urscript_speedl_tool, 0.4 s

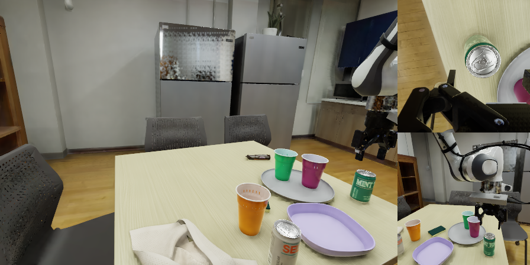R 595 247 620, 0 100 0, -99 0 -15, 82. Camera 403, 1 26 97, 100 -3 0

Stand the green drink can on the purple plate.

speedl(in_tool([0.001, -0.001, 0.091, 0.00, 0.00, 0.00]), a=5)
rq_move(16)
